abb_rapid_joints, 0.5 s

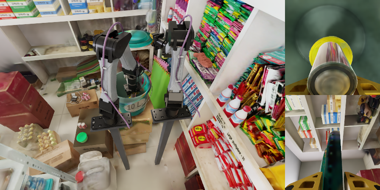R joints -10 116 58 58 -40 93, 527 -147 186, 87 49 -2, -5 4 -100, 21. L joints -32 108 40 -15 -6 -43, 241 28 -59, 15 3 -99, 19 -98 0, 33. Camera -373 54 638, 64 -10 -76, -15 -99 0
T_ROB_R: MoveAbsJ [-10.3,116.4,57.7,57.5,-39.9,92.9], vmax, fine, tool0;
T_ROB_R: g_MoveTo 20.7;
T_ROB_L: MoveAbsJ [-32.3,108.2,39.6,-15.0,-5.9,-42.5], vmax, fine, tool0;
T_ROB_L: g_MoveTo 33.1;

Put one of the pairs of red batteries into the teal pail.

T_ROB_R: g_MoveTo 0.0;
T_ROB_L: MoveAbsJ [-32.6,108.8,38.1,-12.1,-7.1,-42.2], vmax, fine, tool0;
T_ROB_L: g_MoveTo 0.0;
